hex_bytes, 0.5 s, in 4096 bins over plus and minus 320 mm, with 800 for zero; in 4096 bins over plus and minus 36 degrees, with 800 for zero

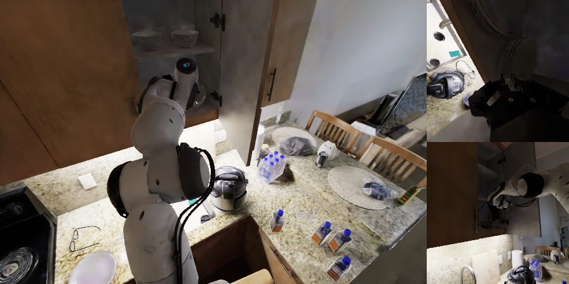R -129 464 925, -11 73 67, -11 -68 72, 27. Camera 1199, 0 62 78, 100 -1 0

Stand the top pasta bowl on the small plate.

800800801800800800B1B
